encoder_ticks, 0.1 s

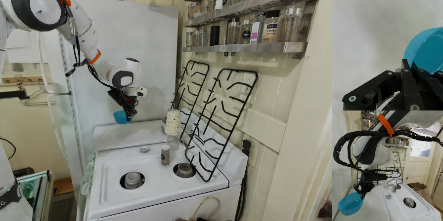R joints 18 19 16 -118 13 141 9, 492 365 126, -5 23 -97, -23 94 24, 3. Camera 256 -550 508, 44 83 -34, 89 -46 2
2251,2263,2228,701,2192,3650,2148,3

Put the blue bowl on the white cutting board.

2257,2323,2223,713,2184,3695,2159,0
